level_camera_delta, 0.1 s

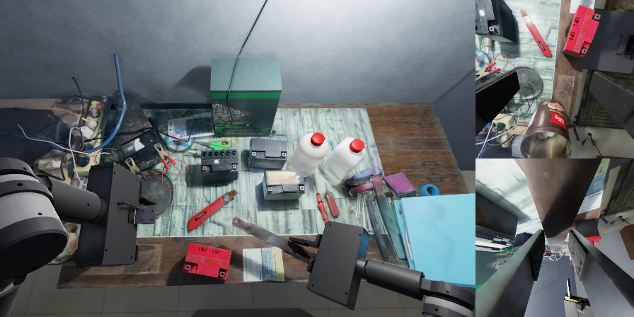R 147 654 48, -67 69 29, -42 -3 -91, 27. L -185 536 84, 18 98 2, 10 1 -100, 86. Camera 773, 1 91 41, 100 -1 0

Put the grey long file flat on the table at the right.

R563557499501502498473 L502501500500501500500
